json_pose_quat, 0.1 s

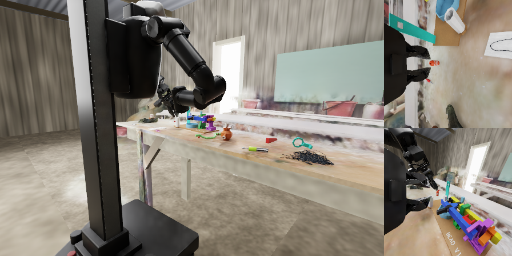R 404 50 150, 71 59 -38, -17 -38 -91, 30. L 555 256 68, 51 1 -86, -1 100 1, 27. Camera -577 -840 258, 76 62 -18, 63 -77 0
{"right": {"position": [0.404, 0.050, 0.150], "rotation": [0.478, -0.782, 0.282, -0.283], "gripper": 0.030}, "left": {"position": [0.555, 0.256, 0.068], "rotation": [0.266, -0.004, 0.964, 0.004], "gripper": 0.027}}

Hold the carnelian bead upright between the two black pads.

{"left": {"position": [0.561, 0.256, 0.060], "gripper": 0.046}}
